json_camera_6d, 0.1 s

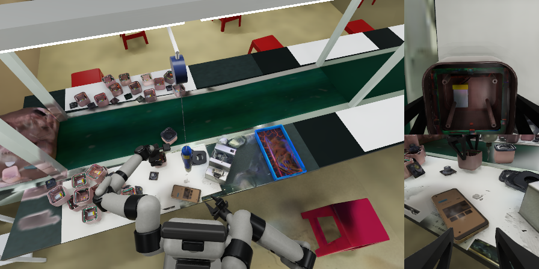R 38 355 1201, -70 -47 53, 70 -60 40, 45. L -263 147 1360, 24 44 86, 29 82 -50, 83. Camera 1304, 2 -51 -86
{"right": {"position": [0.038, 0.355, 1.201], "rotation": [-0.132, -0.649, -0.749, 0.698, -0.597, 0.395], "gripper": 0.045}, "left": {"position": [-0.263, 0.147, 1.360], "rotation": [0.926, -0.372, -0.066, 0.292, 0.815, -0.500], "gripper": 0.083}}

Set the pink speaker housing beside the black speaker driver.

{"right": {"position": [0.025, 0.351, 1.209], "rotation": [-0.126, -0.663, -0.738, 0.711, -0.579, 0.399], "gripper": 0.046}, "left": {"position": [-0.264, 0.148, 1.364], "rotation": [0.928, -0.366, -0.070, 0.286, 0.819, -0.497], "gripper": 0.073}}
